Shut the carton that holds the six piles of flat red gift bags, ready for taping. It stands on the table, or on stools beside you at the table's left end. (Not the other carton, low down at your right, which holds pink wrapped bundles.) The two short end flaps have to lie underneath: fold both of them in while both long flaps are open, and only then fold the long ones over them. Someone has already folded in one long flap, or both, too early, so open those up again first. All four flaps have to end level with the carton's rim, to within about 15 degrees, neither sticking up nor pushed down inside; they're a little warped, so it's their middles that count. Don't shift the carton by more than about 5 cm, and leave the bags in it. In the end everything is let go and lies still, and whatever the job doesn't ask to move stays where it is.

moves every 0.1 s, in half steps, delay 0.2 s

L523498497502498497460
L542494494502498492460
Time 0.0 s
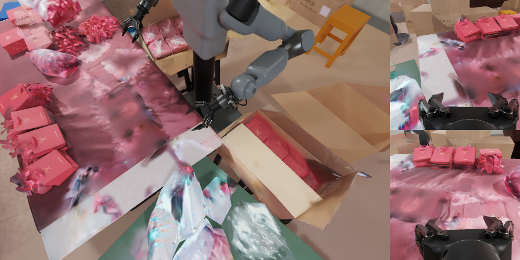C564 R399699495444556439426499567090e518634588 L490699356421556476470498595089e613657435

L562492491501496489460
L569490490502496488460e536430506
L567492491504496489460e537424500
L567494491503496486467
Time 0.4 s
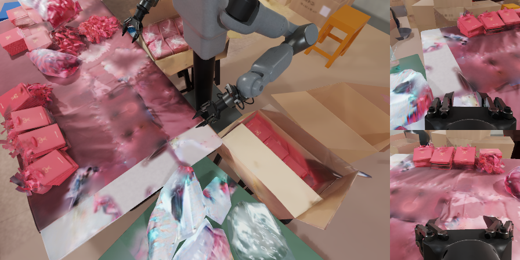C564 R399699495444556439426499567090e518634588 L501698355425562475467498594033e616650437

L570492493503496486483
L573490492502496488500e522426514
L549494495502496492500e520432502
L551498494501496489500
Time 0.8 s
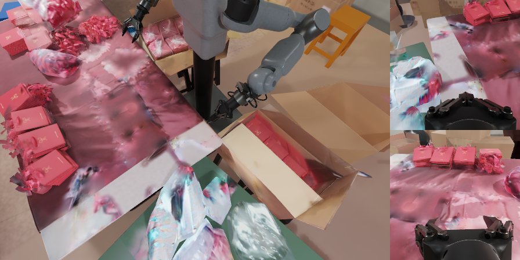C564 R399699495444556439426499567090e518634588 L513696354431568475465499594000e621639439

L561492497502496488500
L574492495503496486500e511422513
L549494495502498492500e513428498
L553496495501496489500
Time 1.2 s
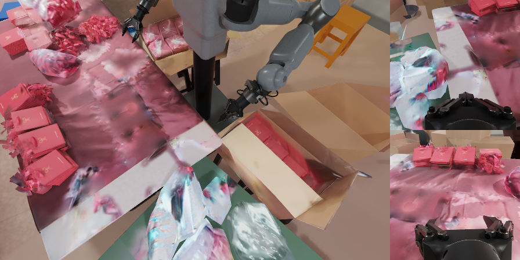C564 R399699495444556439426499567090e518634588 L525695353437573474462500593000e623627441

L563494498502496488500
L574492498505494487500e499428513
L549494498503496490500e500438500
L554496498502496488500
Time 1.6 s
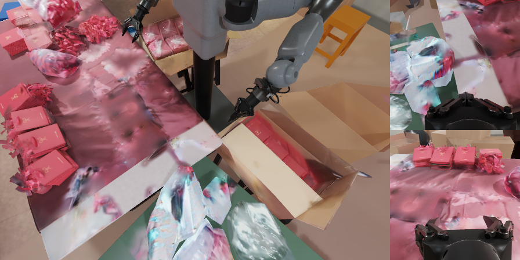C564 R399699495444556439426499567090e518634588 L536693352443578474460501592000e624615443

L563492498504496489500
L576490499503494486500
L549494498500496491500
L548494499502498492500
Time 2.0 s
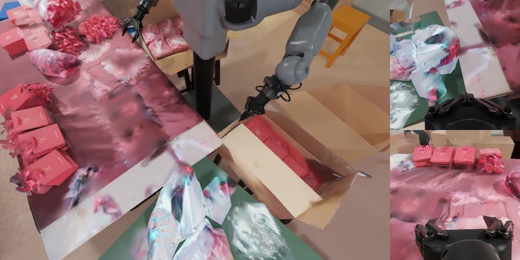C564 R399699495444556439426499567090e518634588 L548692352450583475458502591000e624605445

L563490503504496489500
L578488500503494486500
L549494502503496490500e495500518
L549494502503496490500e495508518
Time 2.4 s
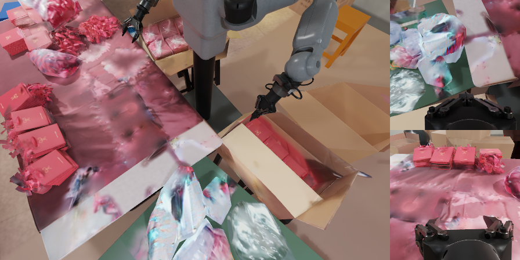C564 R399699495444556439426499567090e518634588 L560690352457587475456504590000e622599448

L558490503503496490500
L575488501503494486500
L549492502501496489500
L548492504500496491500e495510518
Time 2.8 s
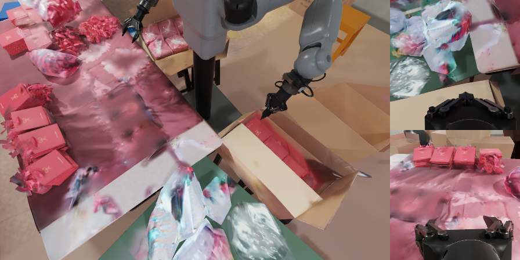C564 R399699495444556439426499567090e518634588 L572689353465591476453505588000e621597452

L561490509504496489500e496512520
L571488505502494488500
L545492502502496492500
L549492507503496490500
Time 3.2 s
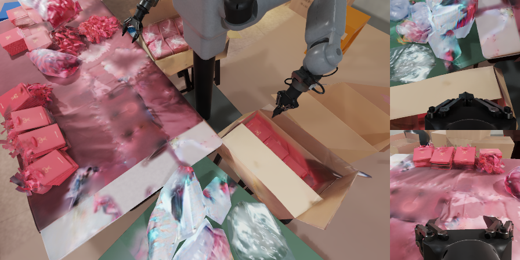C564 R399699495444556439426499567090e518634588 L585687354474594477451508587000e620596455

L563490510504496489500e497508514
L574488511503494486500e497516519
L542492503501494494500
L538492505501496494500
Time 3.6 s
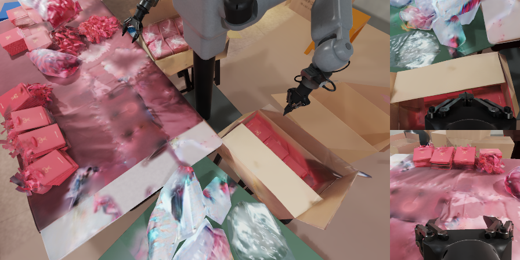C564 R399699495444556439426499567090e518634588 L596685356482596479450509586000e619595457

L545492509502496492500
L547492510503496490500e499518511
L537494507502498492500e502528508
L522494501499498497500
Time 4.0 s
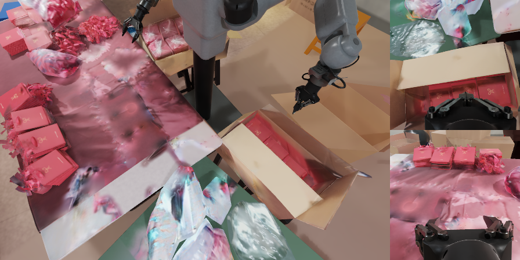C564 R399699495444556439426499567090e518634588 L606684358490598481448511585000e618595458

L521496503502498497500
L520496504
L516496504502498497500e500512504
L514498503e499516506
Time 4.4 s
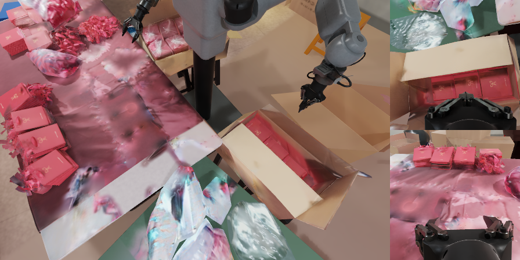C564 R399699495444556439426499567090e518634588 L610683358491598481448512584000e618597459

L508498502
L511498504499500497500
L512498502
L506498501
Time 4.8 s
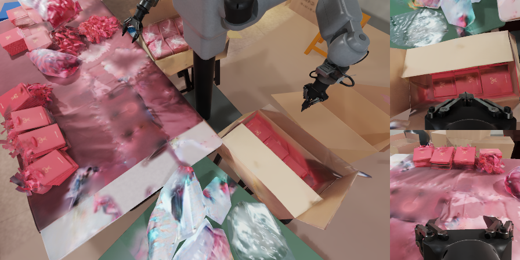C564 R399699495444556439426499567090e518634588 L613683359493598482447512584000e618598460

L506498501
hold
hold
hold
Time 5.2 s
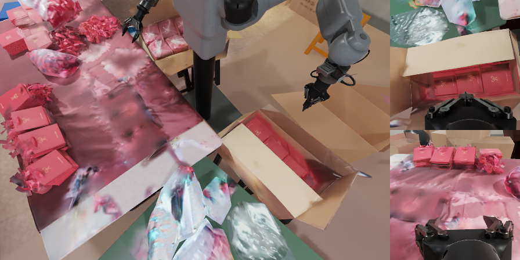C564 R399699495444556439426499567090e518634588 L614683359494598481447513584000e618599460

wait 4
L504514493499498502500
L507528483498498503500
L509548471498498508500
L513558464497498510500
L511546472498498508500
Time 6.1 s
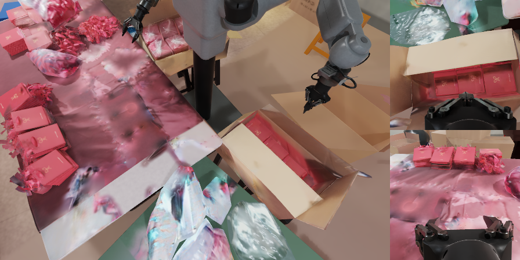C564 R399699495444556439426499567090e518634588 L615686357493598480446513583000e619601459

L510548474496496507500
L514556467495496509500
L512564466496496511500
L516564463494496510500
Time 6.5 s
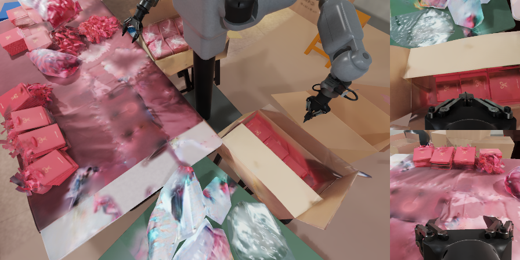C564 R399699495444556439426499567090e518634588 L618696351488597478444512582000e621608454

L515564465495496509500
L514564467495496509500
L514564467494496510500
L515566469494494510500
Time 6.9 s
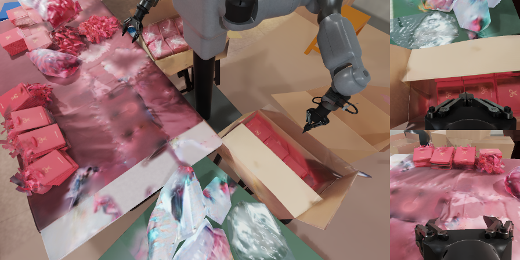C564 R399699495444556439426499567090e518634588 L622708344482595474442511581000e623618448

L513566468493494508500
L511566467493494508500
L511566467492494510500e498542471
L512566470493494508500e495542472
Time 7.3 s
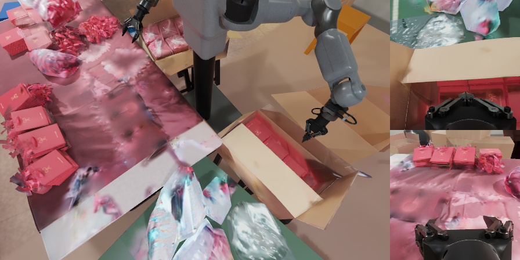C564 R399699495444556439426499567090e518634588 L625723336477592468438512578000e623630443

L513568473493494508500
L510568469491494509500
L511568472492494507500
L509568471492494507500
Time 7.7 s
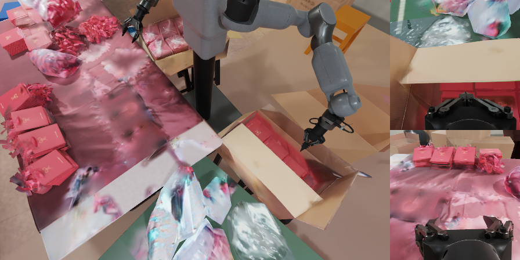C564 R399699495444556439426499567090e518634588 L627734331473588462435513575000e621638438

L506566469491492509500
L506560473492492507500
L504540484495496504500
L502532485496498503500
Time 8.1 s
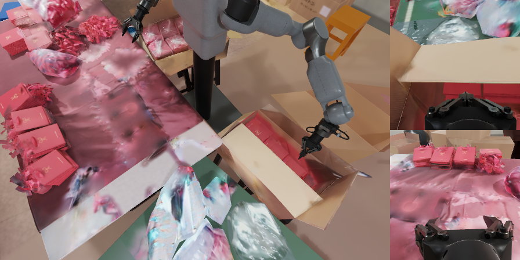C564 R399699495444556439426499567090e518634588 L629747325471584455431514571000e618648433

L501530482495496502500
L497530485495496502500
L498524487
L498520487496498503500
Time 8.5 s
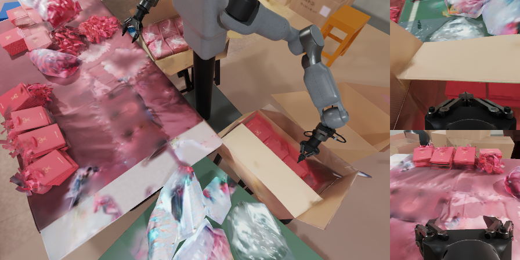C564 R399699495444556439426499567090e518634588 L630754322470582451429515569000e616653430

L497512489
L497512494
L496510491
L494512490
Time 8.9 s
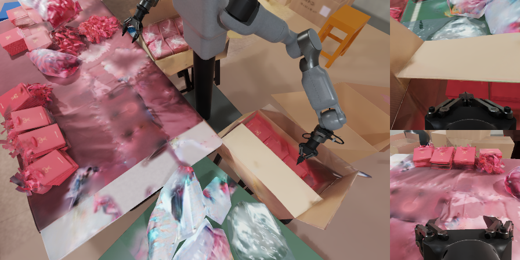C564 R399699495444556439426499567090e518634588 L631757321470581449428516568000e615656428

L494512490497500501500
L494512490
L498508492
L497504494
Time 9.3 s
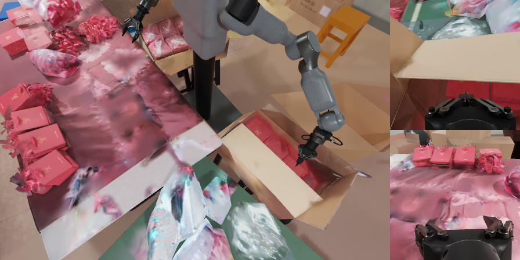C564 R399699495444556439426499567090e518634588 L630759320470580448428516567000e614657427

L496502495
L496500495
L496500495
L496500495
L496500495
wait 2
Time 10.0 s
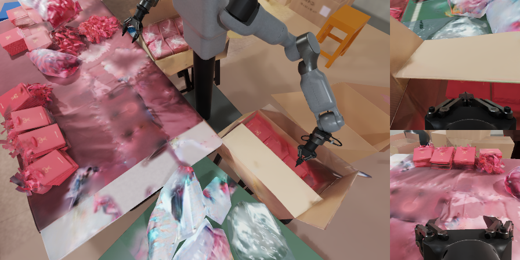C564 R399699495444556439426499567090e518634588 L630760319470580448428516567000e614658426

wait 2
L492514486499500502500
L485528473
L479546468
L482558471503498499500
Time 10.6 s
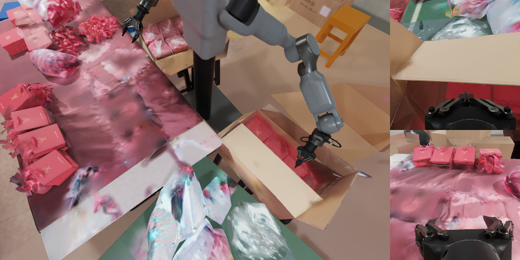C564 R399699495444556439426499567090e518634588 L628763316469579448428516567000e612660422

L490540485
L492500486507504495500
L489474483514508492500
L478436474512510495500
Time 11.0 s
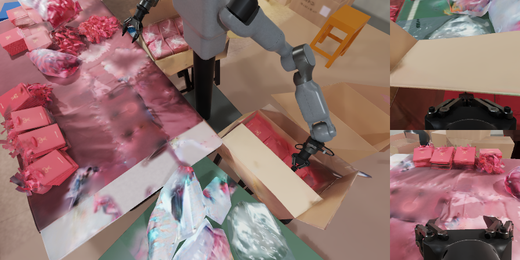C564 R399699495444556439426499567090e518634588 L625770312470581449428516567000e610663416

L473414478510510499500
L465406469506508501500
L457408462503506502500
L447420455
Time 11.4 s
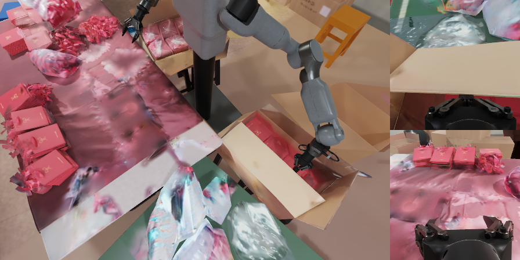C564 R399699495444556439426499567090e518634588 L621756308470587460432510573000e614655413

L443428450501502503500
L440444451501500503500
L442458452502500501500
L451472461
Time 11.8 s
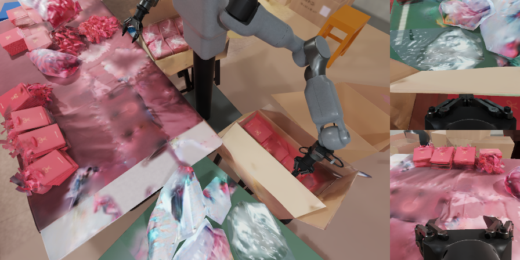C564 R399699495444556439426499567090e518634588 L610742299469587462432508573000e616651410

L450480458499500502500
L448488457502496501500
L449490460
L457494467501500498500
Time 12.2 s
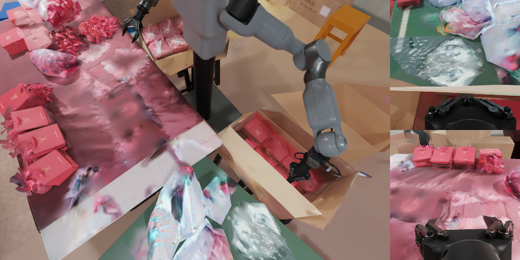C564 R399699495444556439426499567090e518634588 L602739292470588463431507572000e616650405

L491484495504498497500
L512470516505498498500
L545454525507494495500e526452515
L562444528508492493500e531440515
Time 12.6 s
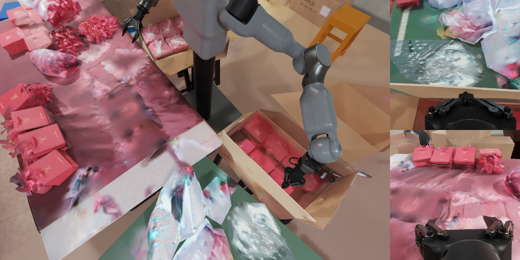C564 R399699495444556439426499567090e518634588 L597736288471589464430506571000e615649400

L572452515506494490500
L570466502504494489500
L573474500505492487500
L546484500502496492500
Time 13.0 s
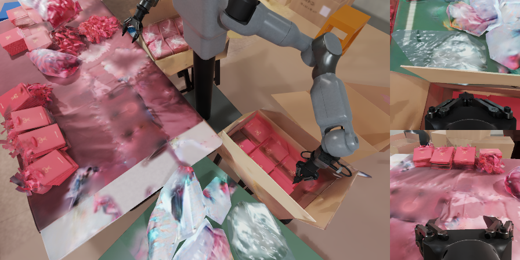C564 R399699495444556439426499567090e518634588 L608727292478592467427507568000e619640402

L545488497502496492500
L562488496503494490500
L577484490502492488500e504462480
L550490496502496492500e505468487
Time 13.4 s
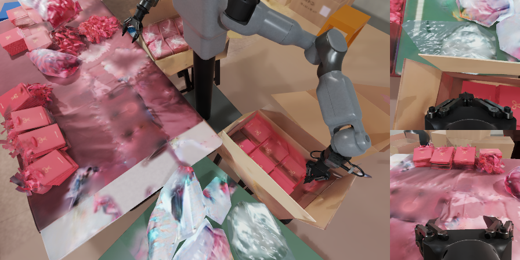C564 R399699495444556439426499567090e518634588 L619723291486594468425511566000e620636400

L552492497501496489500
L563492494502494488500
L577488490501494487500
L550492493499496493500
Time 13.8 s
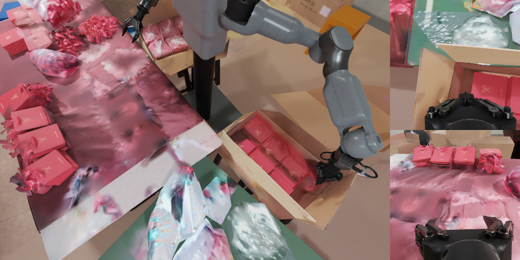C564 R399699495444556439426499567090e518634588 L631721290494595469424515563000e620631397

L553494495500496491500
L565492490500496488500
L577492490499496486500
L551496499500496491500e497482485
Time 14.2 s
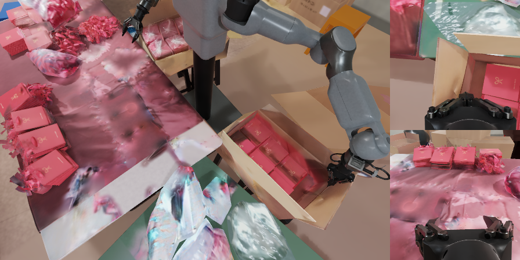C564 R399699495444556439426499567090e518634588 L642720288501595469424521561000e620629393

L549500498500496491500e497484485
L567500494498498487500
L575500496498498487500
L550502500500498491500
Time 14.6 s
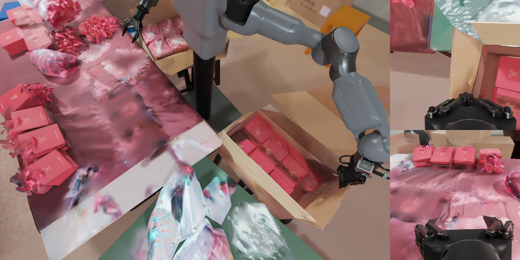C564 R399699495444556439426499567090e518634588 L653719285509594468424527559000e619626390

L538506498498498492500
L537510495495500493500
L537512500497500494500
L530510500
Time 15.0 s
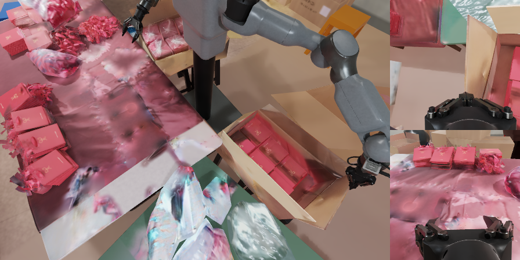C564 R399699495444556439426499567090e518634588 L663720284516593466426534558000e617627387

L522506498500500496500
L518504501
L512506500499500497500
L512508500
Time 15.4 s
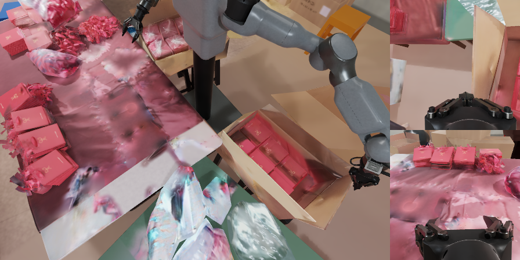C564 R399699495444556439426499567090e518634588 L669721284519592465428537558000e616628385

L510508499498500499500
L512508500497500496500
L511508501
L507510504
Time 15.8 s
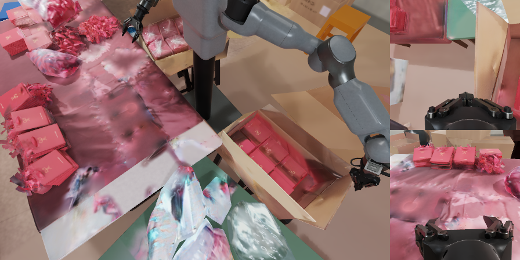C564 R399699495444556439426499567090e518634588 L670723283520591464428539558000e616629384

L507506504
hold
hold
hold
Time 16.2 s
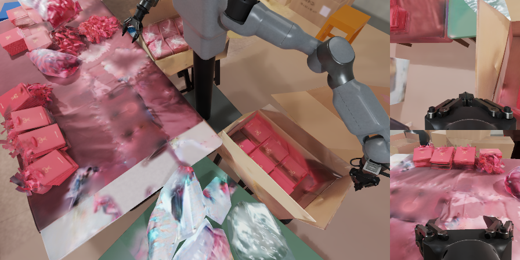C564 R399699495444556439426499567090e518634588 L671724284521591464428539558000e615630384

L508516493494502499500
L513534484487504499500
L520550481482500495500
L529556477480498491500
L498544499489502496500
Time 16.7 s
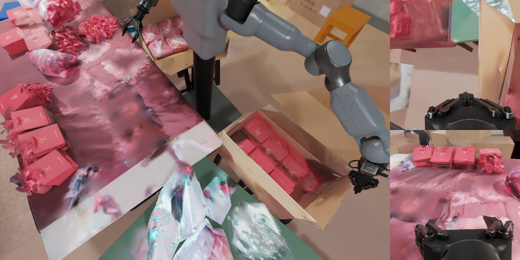C564 R399699495444556439426499567090e518634588 L674729280523587455431547555000e614635385

L477530524499502497500
L460514539504504500500
L447502546506506501500
L455498544506506501500
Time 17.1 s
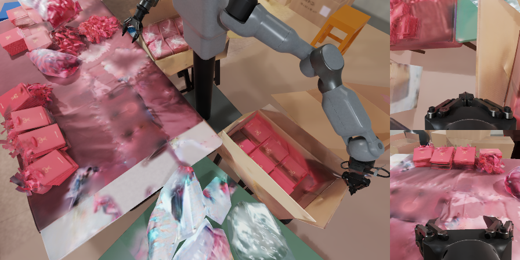C564 R399699495444556439426499567090e518634588 L673736282525584452433551554000e615639389

L452502542505508498500
L449504547504508493500
L452506544504508493500
L450514541503508490500
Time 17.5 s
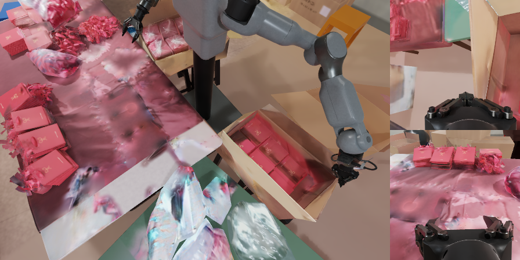C564 R399699495444556439426499567090e518634588 L664736291525585454436550558000e620637401

L449522543502510488500
L451528544503510490500
L455532539500508491500
L455540539498510487500
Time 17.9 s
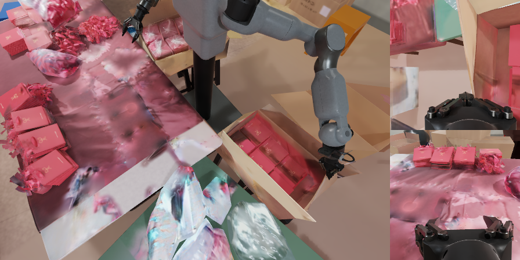C564 R399699495444556439426499567090e518634588 L656739300530584454443554562000e622637411

L458542538499510490500
L459548532497510489500
L462554527493510487500
L461556529496508491500e490528515
